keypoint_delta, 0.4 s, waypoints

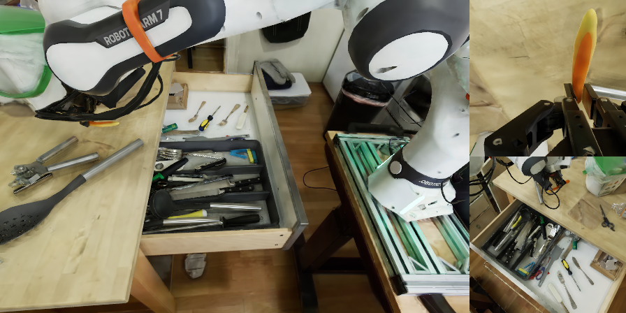R -341 393 441, -33 94 7, -23 0 -97, 12. Camera 457, 6 75 66, 100 -7 0

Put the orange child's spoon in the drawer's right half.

R552469564507501496512503519
